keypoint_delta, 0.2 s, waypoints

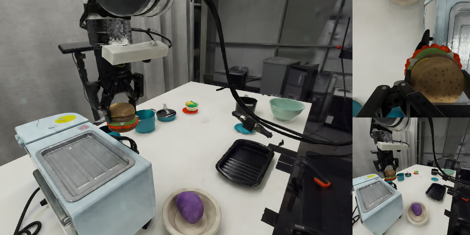R -144 212 427, -2 100 -3, -67 -4 -74, 68. Camera 488, -1 46 89, 100 3 0

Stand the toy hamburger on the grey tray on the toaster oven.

R466500476483496478533504538
